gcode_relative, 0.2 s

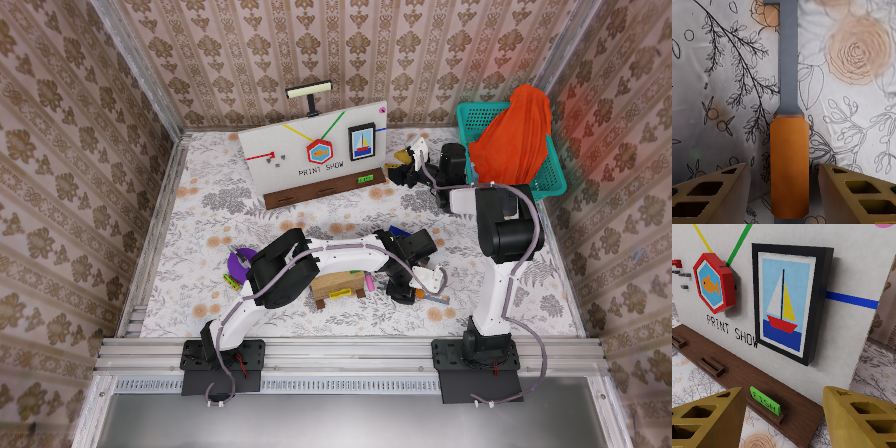R 497 -131 132, 60 77 -22, 78 -62 -4, 44. L 163 -165 16, -10 -37 -93, -96 26 0, 38. Camera -165 4 949, 49 2 -87, 0 -100 -3

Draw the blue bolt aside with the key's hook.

T1 G91 G1 X-21.5 Y-3.2 Z-2.9 A-4.5 B2.3 C1.3 S44.3
T2 G91 G1 X0.2 Y0.7 Z3.8 A0.0 B0.0 C0.0 S38.5
